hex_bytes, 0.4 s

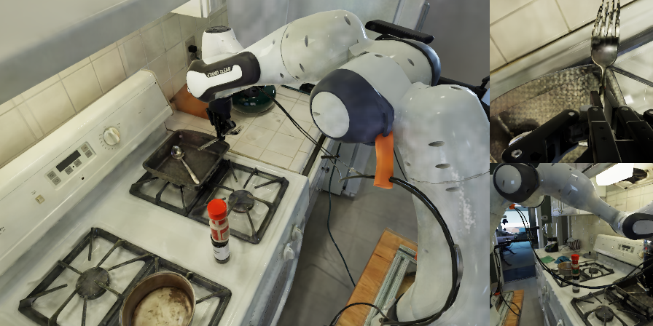R -77 659 782, -3 100 -1, 62 0 -78, 10. Camera 777, 0 71 71, 100 0 0

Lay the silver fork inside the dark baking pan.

5C67C77F07EE80E92AFF5
